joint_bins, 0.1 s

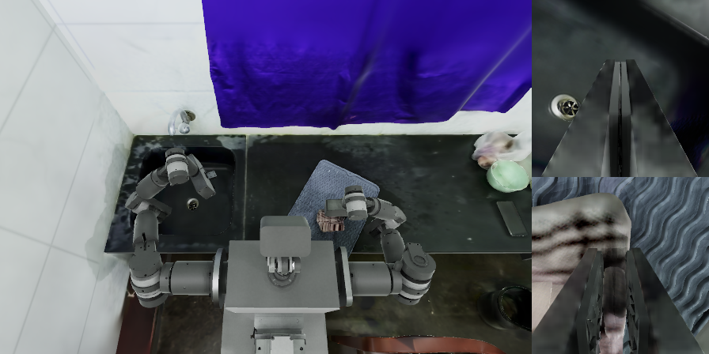R joints 152 -82 36 116 70 -135 -87, 285 -277 48, 5 -11 -99, -3 -99 11, 8. L joints -145 -71 135 -116 -67 118 -13, 381 271 132, 8 -20 -98, -88 -48 3, 0. Camera -122 36 1208, 46 1 -89, 0 -100 -1

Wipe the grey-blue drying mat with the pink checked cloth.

130 127 125 127 132 130 132 0 127 126 129 130 128 127 132 0
